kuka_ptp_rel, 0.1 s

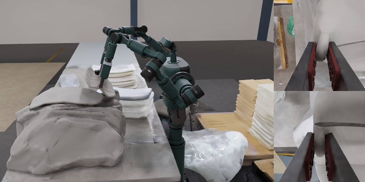R joints 46 95 125 44 -31 75 -150, 504 -147 458, 31 0 -95, 2 100 1, 9. L joints -59 69 23 -74 -124 91 -45, 492 290 493, 30 -2 -95, -4 -100 1, 10. Camera 441 1714 971, -10 -93 -34, -99 11 0

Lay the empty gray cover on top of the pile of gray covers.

R: PTP_REL {A1 -0.84, A2 0.10, A3 -0.12, A4 -0.99, A5 -0.13, A6 0.05, A7 -0.42}
R: GRIP(0.0)
L: PTP_REL {A1 0.33, A2 0.59, A3 0.10, A4 0.95, A5 0.17, A6 -0.32, A7 0.32}
L: GRIP(0.5)
